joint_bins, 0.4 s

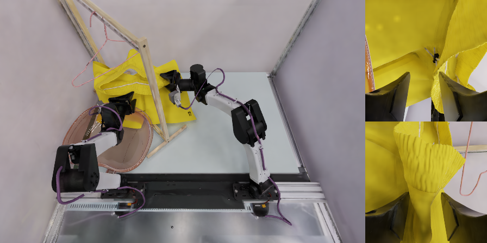R joints 31 128 101 18 -53 -90, 475 123 250, 9 99 -8, 11 7 99, 48. L joints 3 80 30 40 3 -90, 416 284 195, 98 0 -17, 17 0 98, 43. Camera -121 3 852, 51 3 -86, 1 -100 -3

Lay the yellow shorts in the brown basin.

128 128 128 128 128 128 35 127 144 140 133 127 129 130
